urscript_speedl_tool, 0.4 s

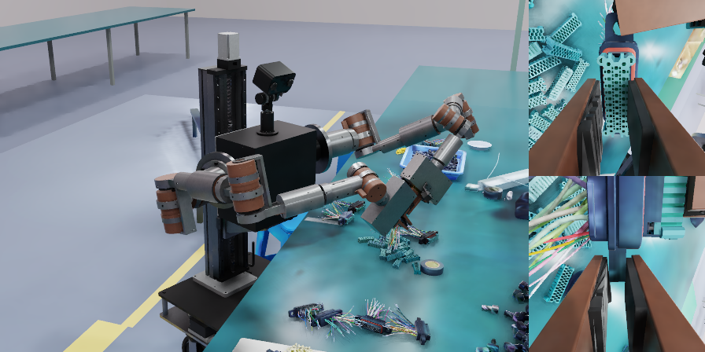R 391 727 1610, 56 69 46, 62 -71 32, 8. L 404 707 1671, -59 74 -31, -67 -67 -32, 13. Base. Camera 861, 0 34 94, 100 0 0

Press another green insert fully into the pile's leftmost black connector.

speedl(in_tool([0.001, 0.004, -0.001, -0.01, 0.00, 0.01]), a=5) # right
rq_move(255) # right
speedl(in_tool([-0.001, 0.001, 0.008, 0.00, -0.02, 0.01]), a=5) # left
rq_move(255) # left
set_base([0.000, 0.000, 0.000])
